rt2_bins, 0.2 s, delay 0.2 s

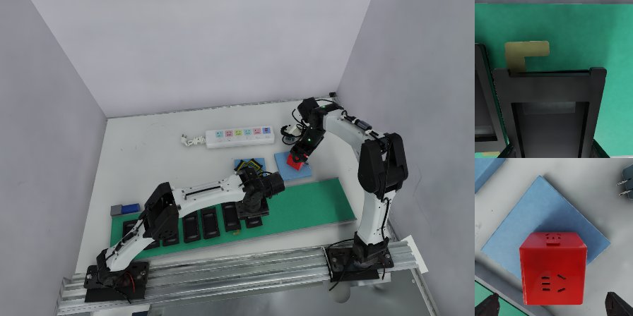R 387 -268 108, 10 12 -99, 75 -66 -1, 87. L 164 -55 69, 1 -3 -100, 12 -99 4, 57. Camera -180 -6 967, 55 -1 -84, -6 -100 -3

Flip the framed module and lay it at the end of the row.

0 129 129 118 128 128 128 19 128 128 121 130 130 128 144
